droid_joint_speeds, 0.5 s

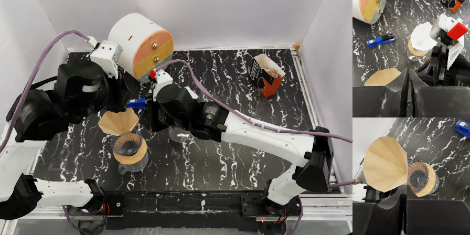R joints 67 86 82 -23 9 35, 185 112 295, 49 75 -45, 60 -66 -45, 0. L joints -53 66 104 -68 -23 -23, 192 131 417, 79 -40 -46, -37 -92 15, 0. Camera -210 -15 952, 52 4 -85, 1 -100 -4

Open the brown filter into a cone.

[0.00, 0.00, -0.40, 0.37, -0.01, 0.01, 1.00, 0.00, 0.00, 0.00, 0.00, 0.00, 0.00, 1.00]
